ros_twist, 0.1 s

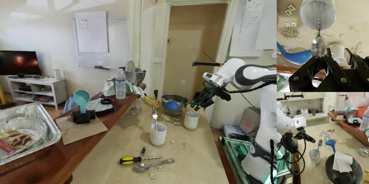R 292 -181 173, 55 30 -78, -51 86 -2, 36. Camera 411 593 516, 27 -90 -34, -96 -29 3

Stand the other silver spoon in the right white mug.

twist: {linear: {x: 0.020, y: 0.141, z: 0.036}, angular: {x: -0.22, y: 0.38, z: 0.03}}
gripper: {position: 0.036}
